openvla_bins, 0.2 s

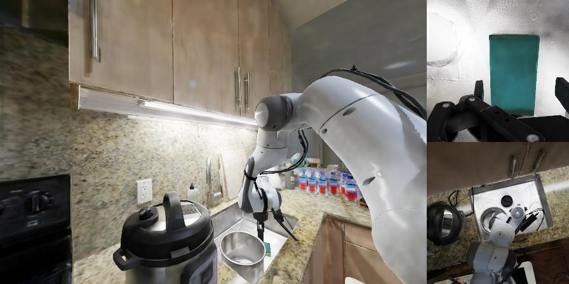R 256 506 729, 8 98 17, -30 19 -94, 75. Camera 436, -2 -100 1

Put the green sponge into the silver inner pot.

128 128 128 128 128 128 255
